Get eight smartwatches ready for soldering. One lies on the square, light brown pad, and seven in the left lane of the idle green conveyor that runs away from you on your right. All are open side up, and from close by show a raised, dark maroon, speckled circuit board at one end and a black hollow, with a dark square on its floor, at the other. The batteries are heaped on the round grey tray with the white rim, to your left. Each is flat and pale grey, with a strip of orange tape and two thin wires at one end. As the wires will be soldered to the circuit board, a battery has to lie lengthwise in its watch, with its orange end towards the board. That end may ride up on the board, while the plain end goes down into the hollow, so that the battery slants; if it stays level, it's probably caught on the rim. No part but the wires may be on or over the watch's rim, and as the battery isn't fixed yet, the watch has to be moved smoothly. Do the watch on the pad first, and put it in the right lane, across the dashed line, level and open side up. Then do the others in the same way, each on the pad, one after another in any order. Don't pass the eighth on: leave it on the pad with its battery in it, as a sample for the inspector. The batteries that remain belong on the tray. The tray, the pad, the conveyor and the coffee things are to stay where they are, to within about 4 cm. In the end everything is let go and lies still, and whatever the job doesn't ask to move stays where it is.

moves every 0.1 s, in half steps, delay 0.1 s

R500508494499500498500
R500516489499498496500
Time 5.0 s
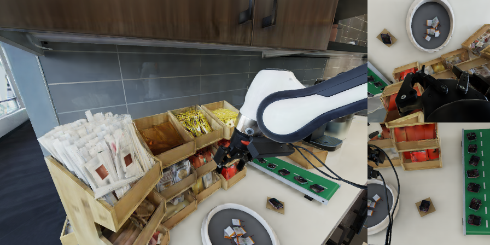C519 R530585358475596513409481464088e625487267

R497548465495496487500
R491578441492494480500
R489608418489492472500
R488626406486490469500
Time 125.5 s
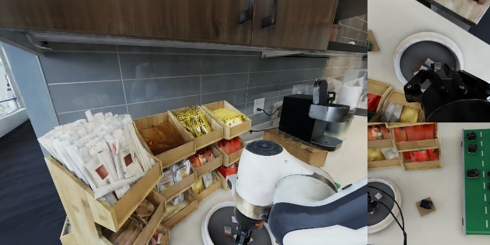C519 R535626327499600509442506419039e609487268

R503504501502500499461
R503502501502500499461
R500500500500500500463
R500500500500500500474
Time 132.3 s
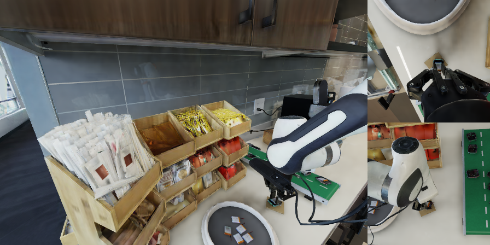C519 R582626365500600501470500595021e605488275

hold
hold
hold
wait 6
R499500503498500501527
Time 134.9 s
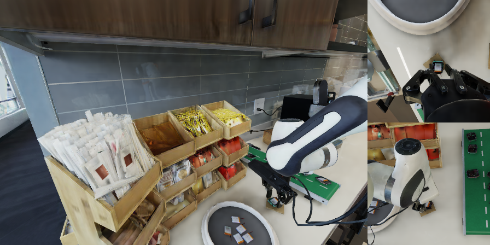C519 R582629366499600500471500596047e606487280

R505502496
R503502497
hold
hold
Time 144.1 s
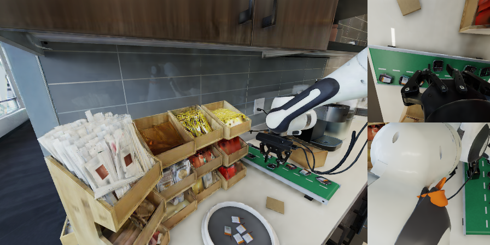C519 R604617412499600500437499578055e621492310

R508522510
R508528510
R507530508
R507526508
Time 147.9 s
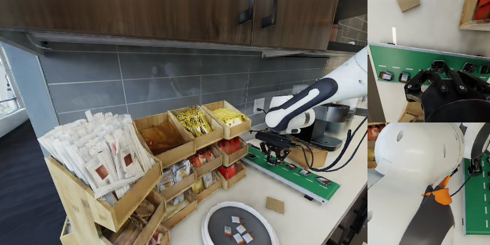C519 R606615414501600500438501579036e621492310

R443488374501546502490
R432494335500560500490
R430494315504568499490
R434492309507572495490
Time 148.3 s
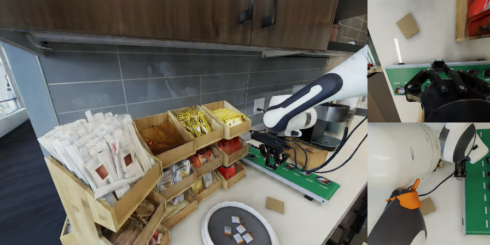C519 R596614400498600496457503590036e616489300

R441492310509574494490
R458500336510568494490
R471510358510560494490
R495538407511542496490
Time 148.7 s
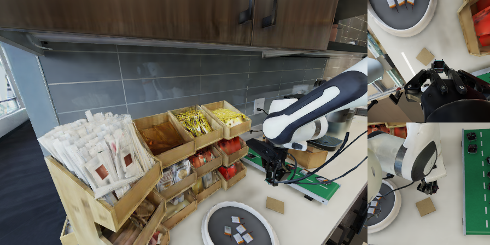C519 R583614374499600495490505599036e609487279

R508562445509526496490
R516576476510516498490
R514582492507510501490
R511566500505506502490
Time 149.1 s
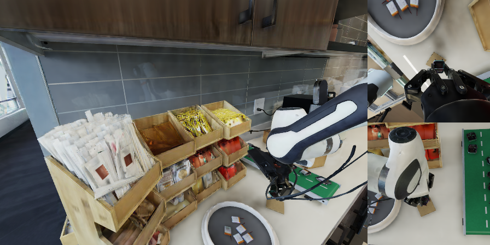C519 R581620364501600498503502600036e606488271

R509550505503504503490
R507534508
R509524507
R509518507
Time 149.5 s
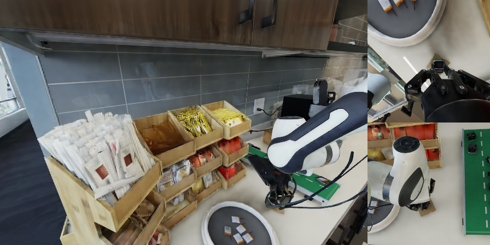C519 R581627364499600497505503600036e607487277

R509514507506502498490
R511512506506502498490
R511510506506502498490
R512510508506502498490
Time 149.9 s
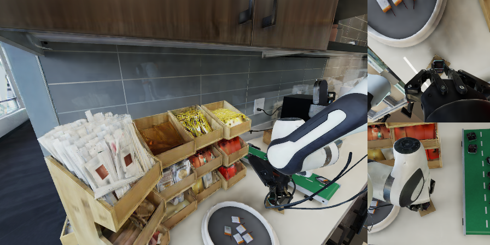C519 R581628364499600497505503600036e607487279

R512508508506502498490
R512508504
R509506501
R506504500
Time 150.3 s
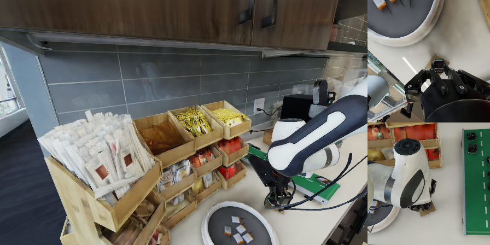C519 R582629365500600499506501600036e607487279

hold
hold
hold
R500498500500500500518
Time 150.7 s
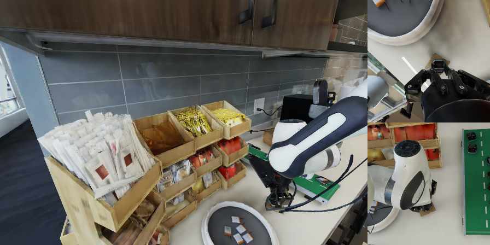C519 R583629365500600500506500600036e607487279

R500498500500500500518
R500488500500500500518
R500478500500500500512
R497448499500498500500
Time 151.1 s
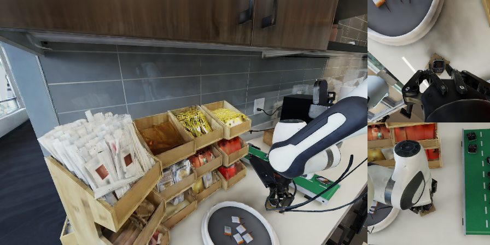C519 R583629365500600500506500600052e606487278

R497416497
R470412484498480501500
R441416472499462503500
R395442447500430504500
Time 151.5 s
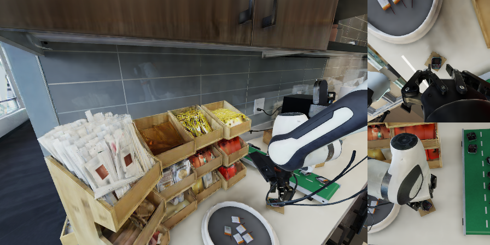C519 R582622365502600501502499600054e606488272

R362462430497408503500
R342478417495392504485
R332484414493384503485
R330488415493380503487
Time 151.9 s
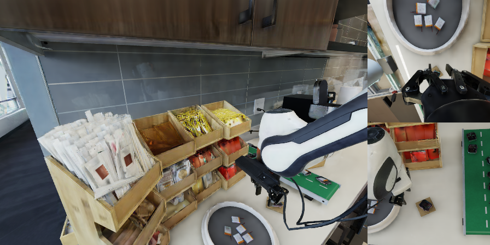C519 R563617357502600503458498591046e607488265

R327492418490378502500
R339496426489386500500
R349500435489394500500
R389502454489422500500
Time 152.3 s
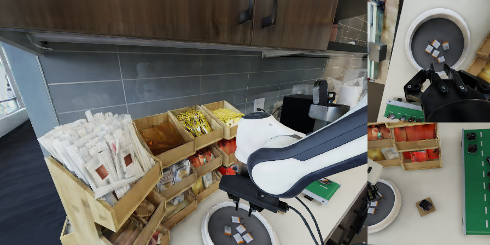C519 R539616344501600504414499552039e608488268

R422502471489446500500
R456502487492470501500
R476500494492482501500
R485498495494490500500
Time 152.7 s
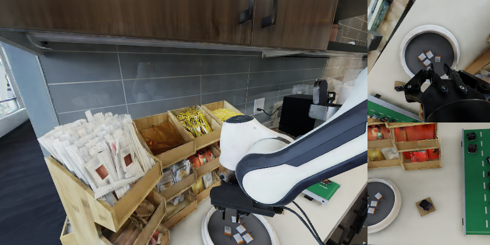C519 R529616340500600503404500528039e606487275

R490496497496492500500
R490494497496494500500
R490494497496494500500
R492494497496496500500
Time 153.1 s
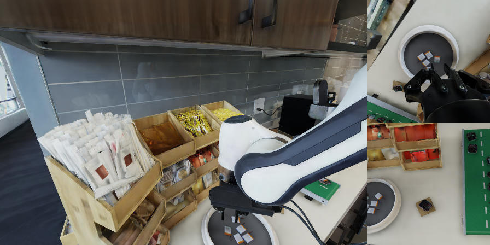C519 R528616340500600502403500526039e606487276

R496496495
R500498496
hold
hold
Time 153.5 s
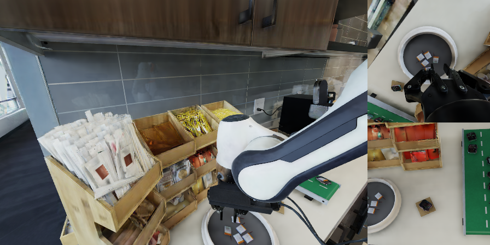C519 R527616340500600500403500524039e606487277

hold
hold
hold
R500504500500504500495
R502506499500506500495
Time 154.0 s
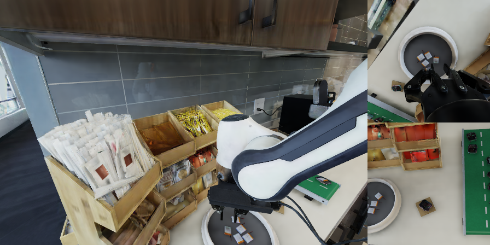C519 R527616339501600500403501524038e606487277

R502524499500506500500
R500540500500506500500
R501554502501506502500
R499564503503506503500
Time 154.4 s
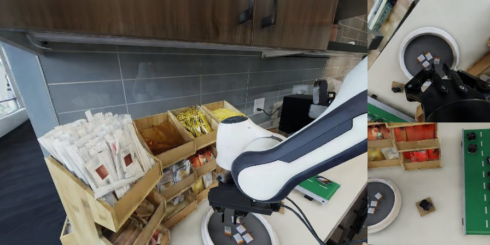C519 R527618339501600499403502525034e605487279

R500554504503506503500
R499542503503504503500
R497524503503504503500
R498512505505504502500
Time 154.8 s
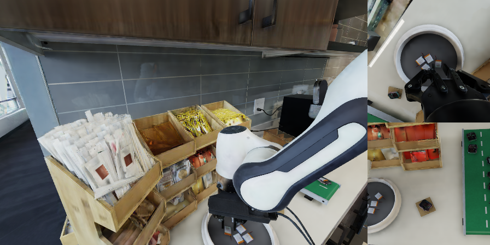C519 R527625339501600498403502525034e604488286

R498506505505504502500
R498504505506504504500
R496508506506504504500
R499512503505504502500
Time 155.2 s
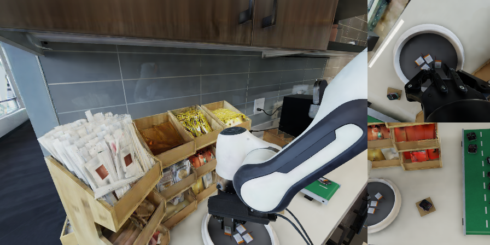C519 R527625339501600498403501526034e604488287

R503516501
R504516499
R502512499
R502510499
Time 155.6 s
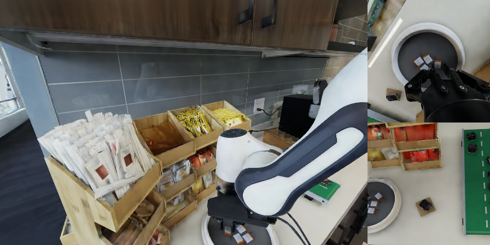C519 R527627339501600499404501527034e603488288

R503506501
R503504501
R503504501
R502504499
R502504499503500501466
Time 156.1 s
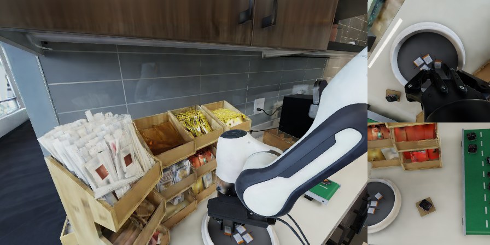C519 R527627339500600499404500527034e603488288

R502504499500500500466
R502502499500500500468
R501500502500500500478
R501492502500500500478
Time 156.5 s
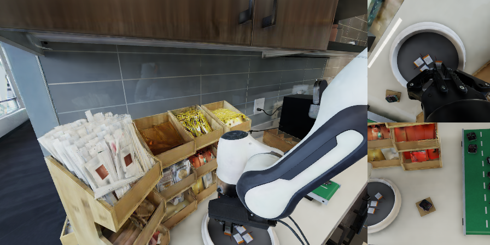C519 R527628339500600500404500527021e603488288

R500482500500500500478
R500452500
R500424500
R502418499
R503422497
R503442492
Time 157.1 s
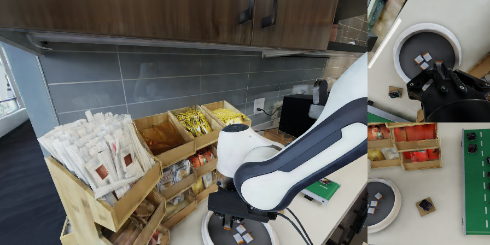C519 R527622341500600501404499529021e604488283

R502462488
R502474488496496500490
R500482489494496500490
R500484489494496500490
